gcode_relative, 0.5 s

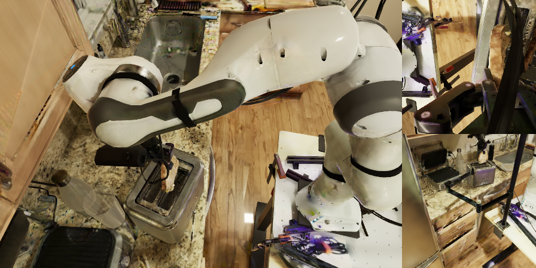R 497 101 313, -42 1 -91, 91 -5 -42, 15. Camera 328 399 934, 13 -56 -82, -97 -23 0

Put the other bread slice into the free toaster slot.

G91 G1 X-0.3 Y-0.4 Z-0.5 A-0.1 B0.1 C-0.2 S14.8
